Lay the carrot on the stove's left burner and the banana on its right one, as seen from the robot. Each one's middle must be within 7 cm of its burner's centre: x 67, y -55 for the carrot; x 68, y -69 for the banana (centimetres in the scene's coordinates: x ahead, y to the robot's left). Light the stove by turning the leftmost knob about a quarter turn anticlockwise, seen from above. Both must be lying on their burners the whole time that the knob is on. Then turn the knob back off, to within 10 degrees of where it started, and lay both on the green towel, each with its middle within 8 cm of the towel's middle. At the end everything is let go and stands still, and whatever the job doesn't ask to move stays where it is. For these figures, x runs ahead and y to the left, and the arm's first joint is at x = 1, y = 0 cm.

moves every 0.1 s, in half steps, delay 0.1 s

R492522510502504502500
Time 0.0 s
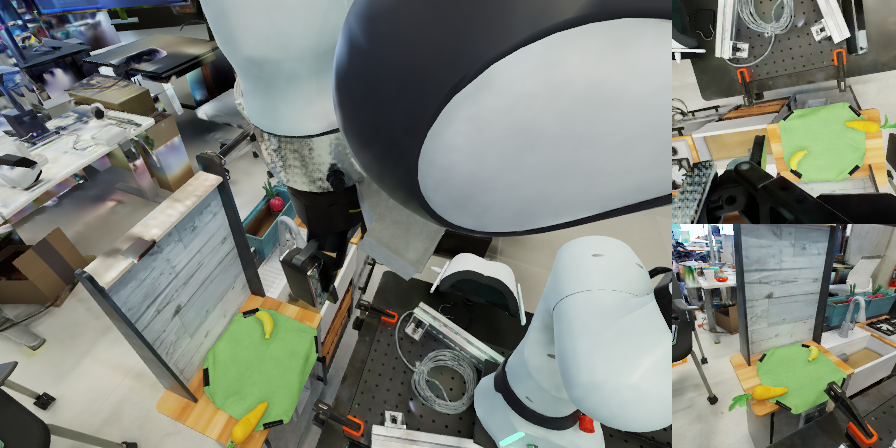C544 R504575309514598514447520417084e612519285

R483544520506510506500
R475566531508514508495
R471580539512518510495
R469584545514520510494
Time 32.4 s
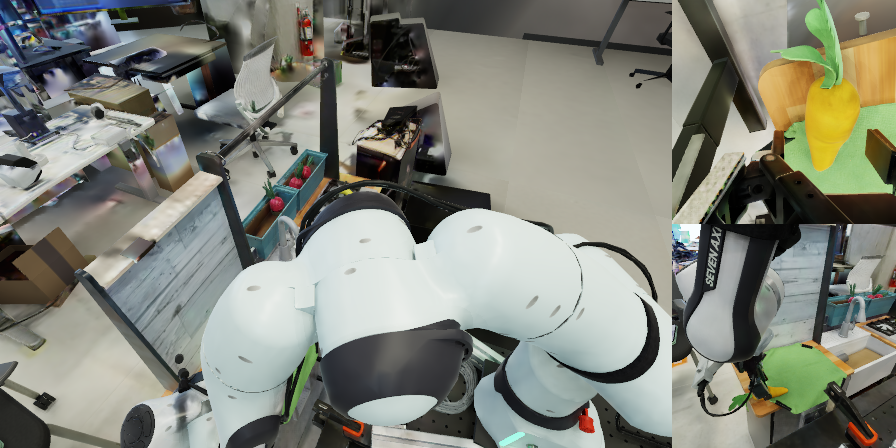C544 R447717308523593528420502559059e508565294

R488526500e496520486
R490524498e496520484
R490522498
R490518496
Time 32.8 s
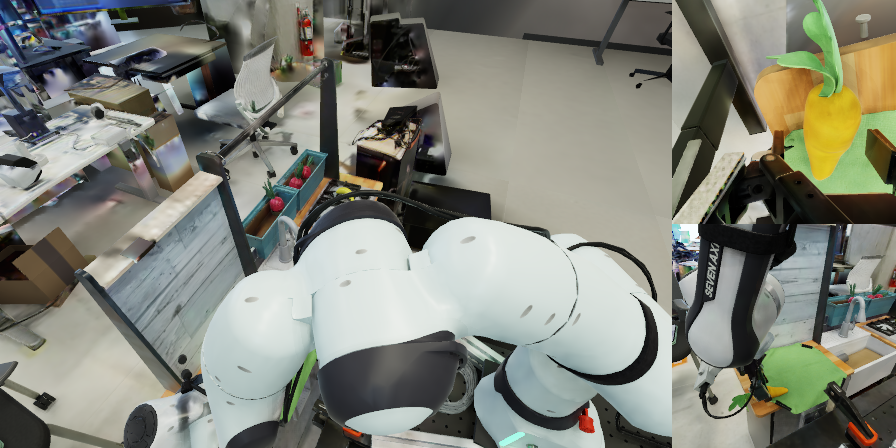C544 R447720308523593528420502560059e508567293

R490514496
R490512498
R490510500
R492508500
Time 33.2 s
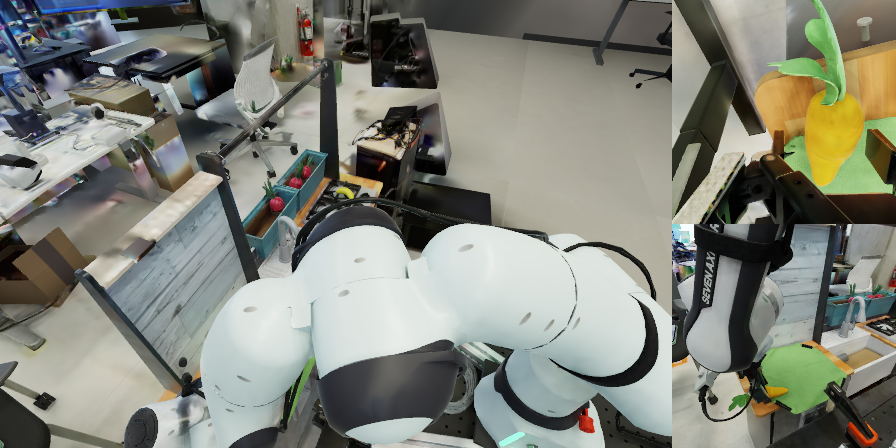C544 R447721308522593528420501559059e507568292

R494508500
R496506500
R500502500
R500500500
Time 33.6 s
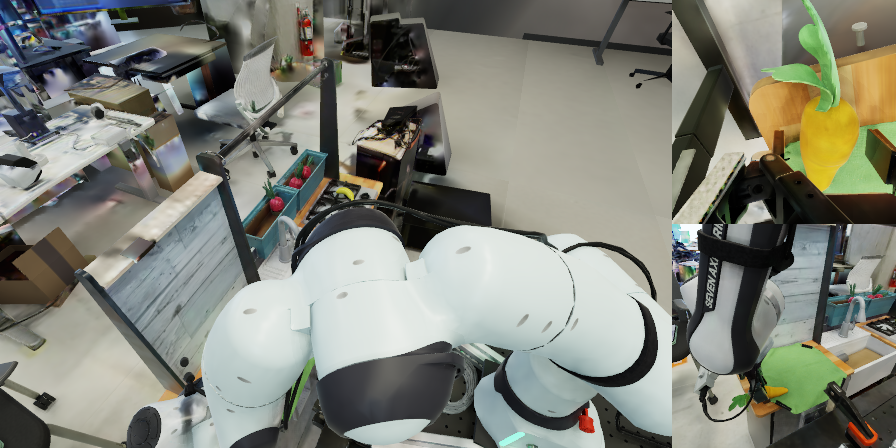C544 R446722308521594528419500559059e507569292

hold
hold
R500498500500502500460
R500498500500502500460
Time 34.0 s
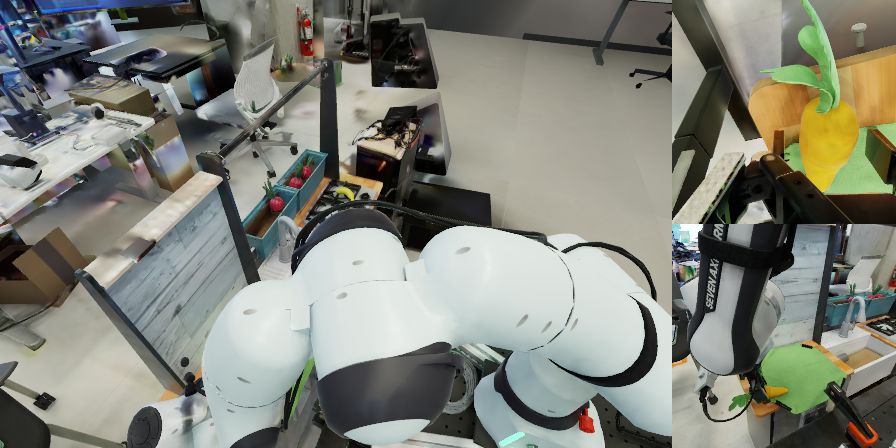C544 R446722308520594528419500559058e507569292

R500498500500502500460
R500498500500500500460
R502498500500500500463
R502498500500500500472
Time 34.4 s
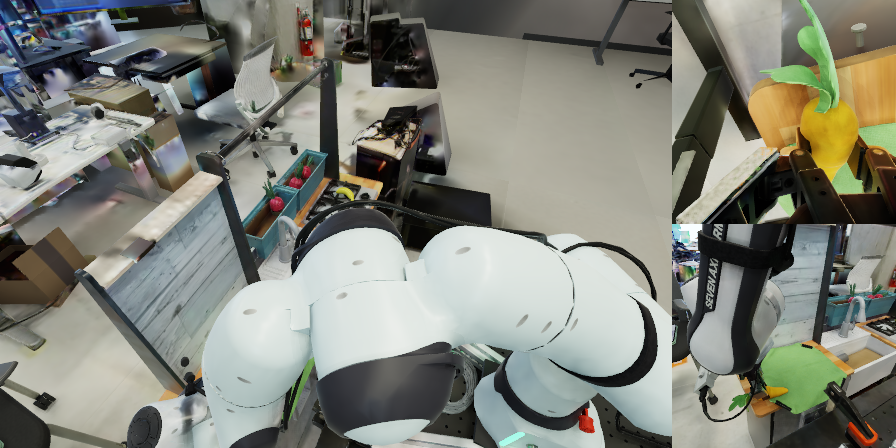C544 R446722308521594527420500559027e507569292

R502498500500500500473
R502498500500500500473
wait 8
R502488500
R502478500
R502450502
R504424504
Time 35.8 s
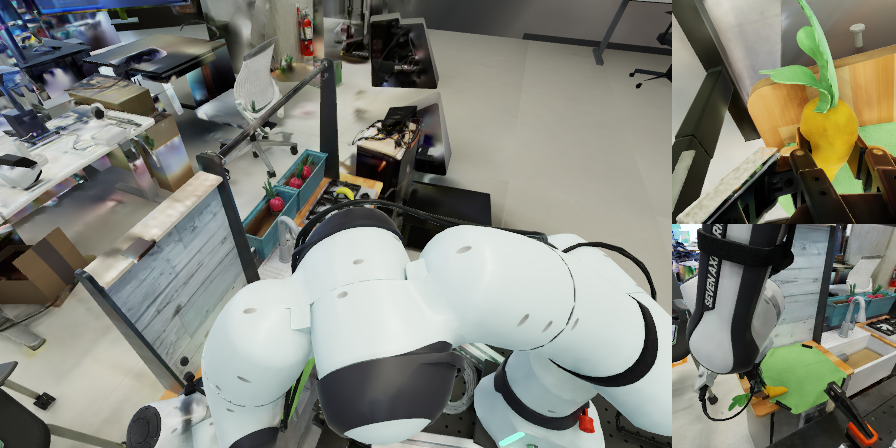C544 R445721308520594527420500559027e508568292

R514406514
R525396525502496498490
R539402543502494496490
R549412557502490496490
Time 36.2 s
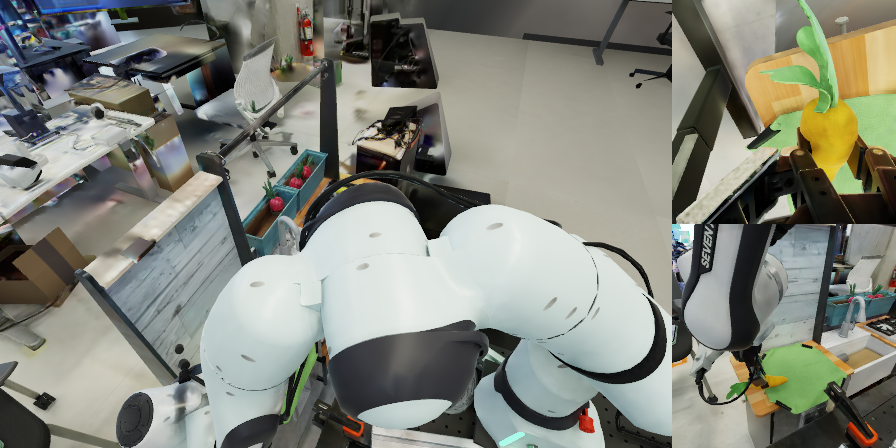C544 R444710309518595527420499560027e510560293

R558430573502488496490
R562446580500486496490
R560462586500484498490
R558470587500484500490e529452529
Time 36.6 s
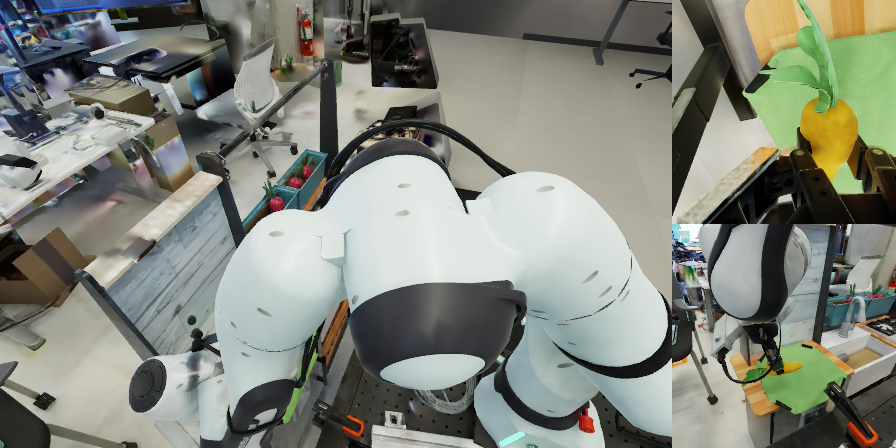C544 R451701319519594528417500556027e515550296

R556474585500484500490
R554474583500484500490
R552474581498482500490
R550474583498482502490
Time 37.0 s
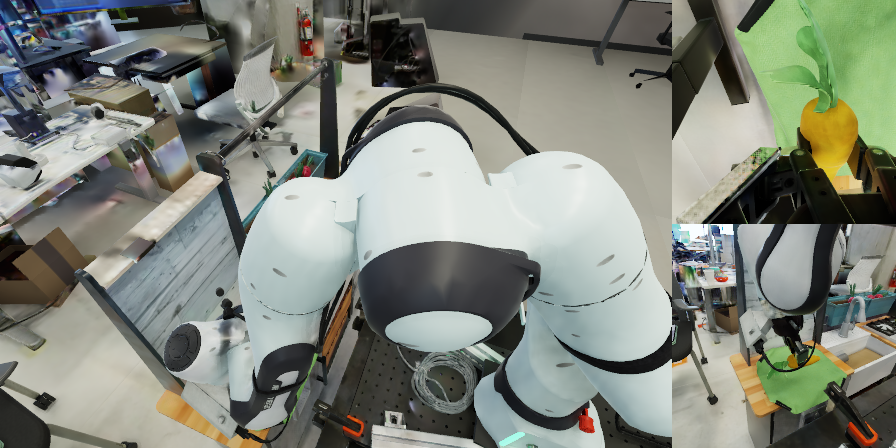C544 R459699332517594529414500551027e518545301

R550472583498482502490
R550472585500484502490
R550472583500484500490
R550472581500484500490
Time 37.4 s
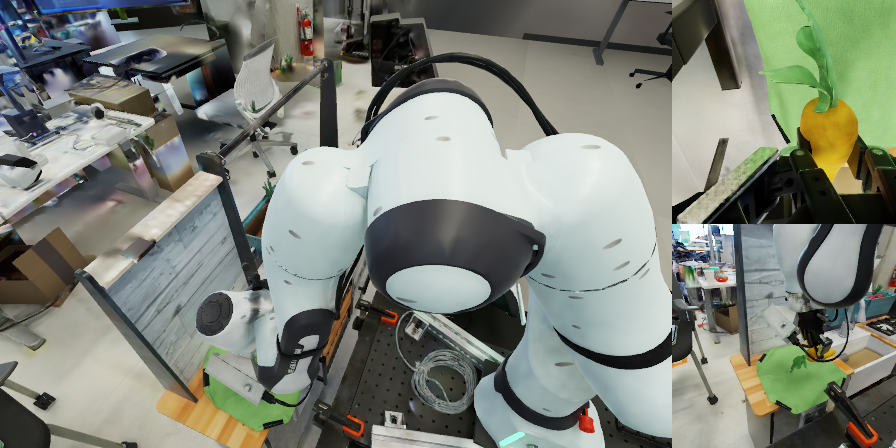C544 R466696345515594529411500545027e521541306

R548474581498482500490
R546474581498482502490
R546474583498484502490
R546474583500484502490
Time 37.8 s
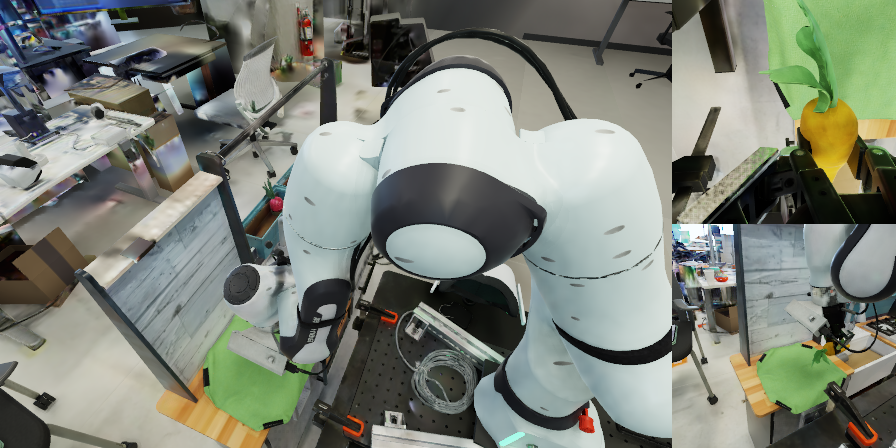C544 R473694357513595529408500540027e524538311

R546474583500484500490
R546476583500484500490
R544478583500486500490
R544480585500486502490
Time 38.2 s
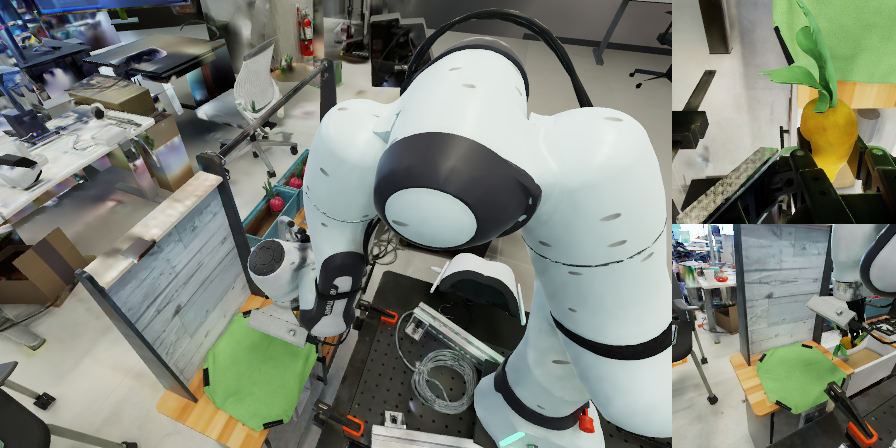C544 R480691370511595530406500535027e527536317

R542480585500486502490
R542482585500488500490
R542482587500488500490
R540482587500488500490
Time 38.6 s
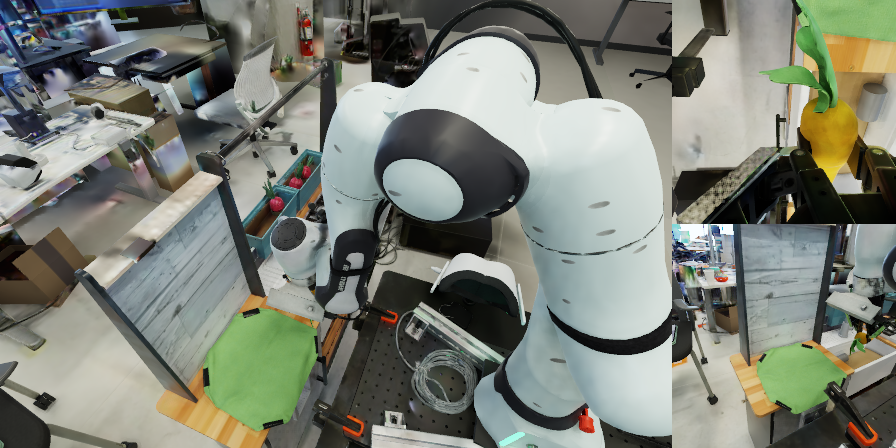C544 R487690383510595530405500531027e530535323

R540484589500490500490
R540486591500490500490
R536488591500490500490
R532490593500492500490
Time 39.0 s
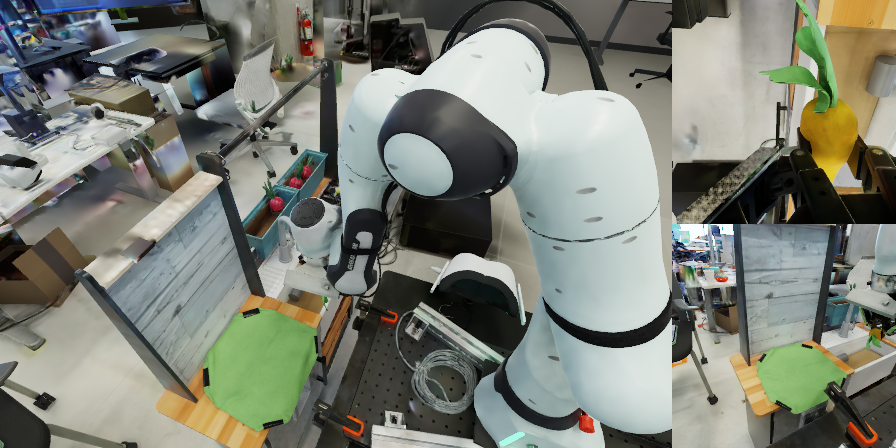C544 R494688395509595529404500528027e533535330

R528492593500492500490
R526494593500492500490
R524498595502494500490
R524502597
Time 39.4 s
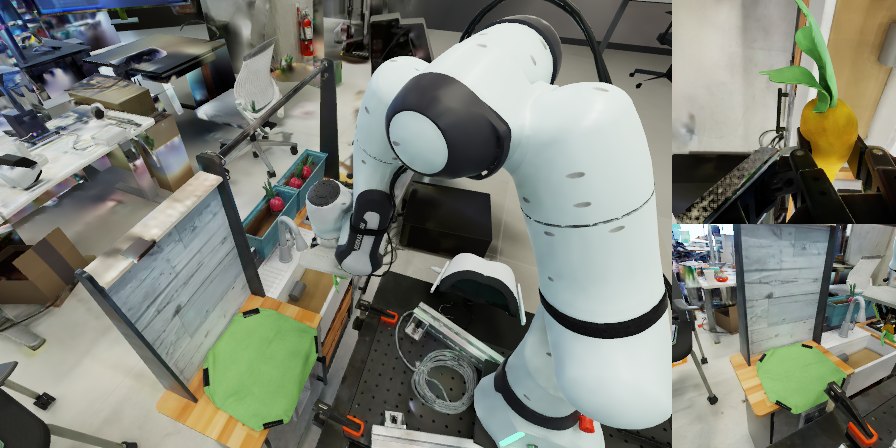C544 R501687408508595529404500526027e537535337

R521508600
R517512602500494500490
R511516604500492502490
R509518606500492502490
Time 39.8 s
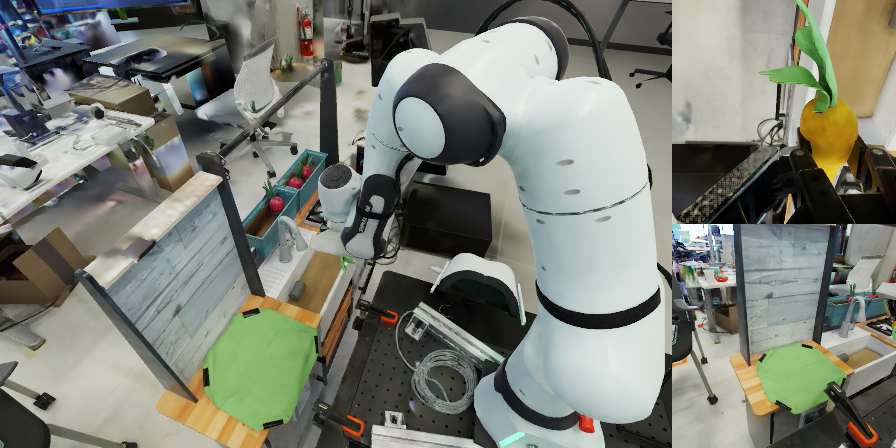C544 R506685421507595530403500525027e541537344

R503520608500492502490e508546562
R497522608500492502490e506550560
R489524608502492502490
R485526608502492502490
